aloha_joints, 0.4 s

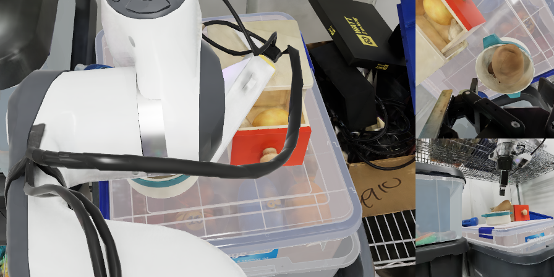R joints 17 0 -15 -109 -1 129 -53, 646 17 392, 33 -1 -94, -77 57 -28, 86. Camera 146 -5 1009, 61 -4 -79, -6 -100 0
[0.295, 0.006, -0.265, -1.897, -0.017, 2.253, -0.927, 0.97]

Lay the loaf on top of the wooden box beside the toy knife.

[0.289, 0.070, -0.269, -1.867, 0.013, 2.210, -0.969, 0.97]
